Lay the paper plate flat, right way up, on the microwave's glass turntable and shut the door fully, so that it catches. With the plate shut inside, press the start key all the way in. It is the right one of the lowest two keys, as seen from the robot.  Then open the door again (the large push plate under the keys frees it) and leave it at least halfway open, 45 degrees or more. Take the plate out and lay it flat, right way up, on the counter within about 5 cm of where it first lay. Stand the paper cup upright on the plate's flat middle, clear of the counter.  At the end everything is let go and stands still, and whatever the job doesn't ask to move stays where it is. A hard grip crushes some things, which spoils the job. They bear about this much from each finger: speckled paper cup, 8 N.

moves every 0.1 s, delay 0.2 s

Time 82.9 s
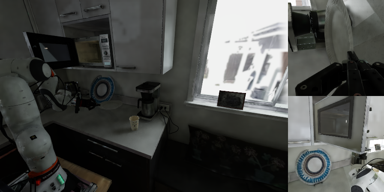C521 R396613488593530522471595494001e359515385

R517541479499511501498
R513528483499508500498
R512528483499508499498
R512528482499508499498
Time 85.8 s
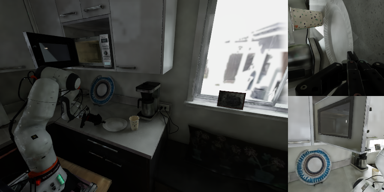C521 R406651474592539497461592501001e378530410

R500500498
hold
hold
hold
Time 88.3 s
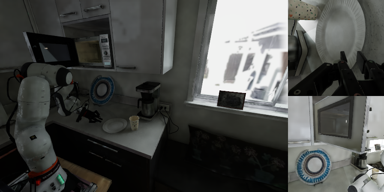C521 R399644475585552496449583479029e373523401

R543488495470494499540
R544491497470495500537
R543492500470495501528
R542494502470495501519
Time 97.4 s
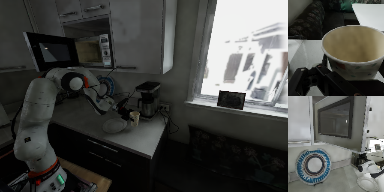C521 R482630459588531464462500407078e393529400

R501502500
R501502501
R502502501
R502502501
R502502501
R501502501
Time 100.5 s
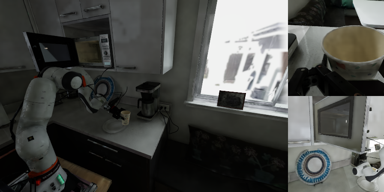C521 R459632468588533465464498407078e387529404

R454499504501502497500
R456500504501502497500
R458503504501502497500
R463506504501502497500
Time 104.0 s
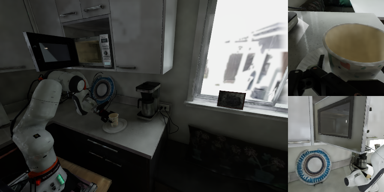C521 R433643473588531465463500407088e382536416

R495503502
R482502507
R471501511
R460498515
R453497515
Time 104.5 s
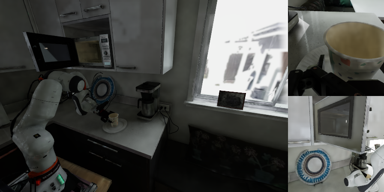C521 R431644474589530465464500407088e381536416

R449488517
R447480517500503502500
R455479514500503502500
R463480511500503502500
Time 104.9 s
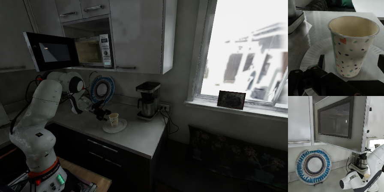C521 R419641479590529467465500406088e376538419

R478488506499502503500
R489495501498502503500
R496499498497502503500
R498501496497502503500
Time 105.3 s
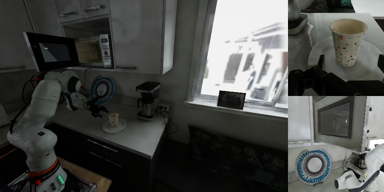C521 R408635484590529467464503407088e371537420

R498501496497502503500
R498501496498502503500
R498501497498502502500
hold
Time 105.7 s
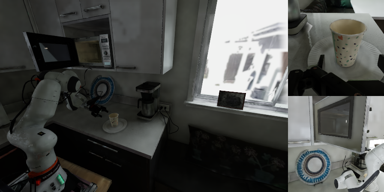C521 R408635484589530466464501407088e371537420

hold
hold
hold
hold
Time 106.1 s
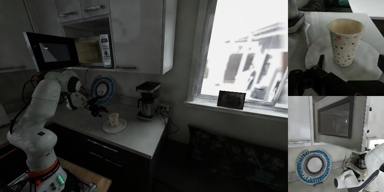C521 R408635483588530464463500407088e371538420

hold
hold
hold
hold
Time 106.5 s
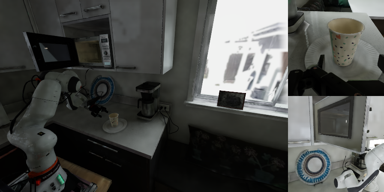C521 R407635483588531464462499407088e372538420

hold
hold
hold
hold
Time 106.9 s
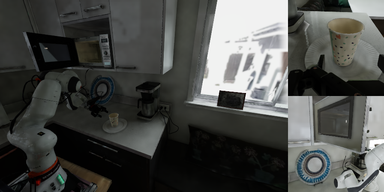C521 R407635483588531464462499407088e372538420

hold
hold
hold
hold
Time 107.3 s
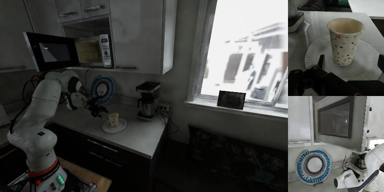C521 R407635483588531464462499407088e372538420

hold
hold
hold
hold
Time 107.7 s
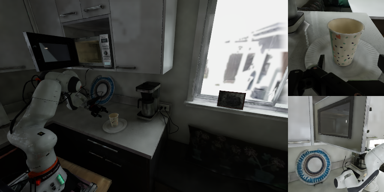C521 R407635483588531464462499407088e372538420

done
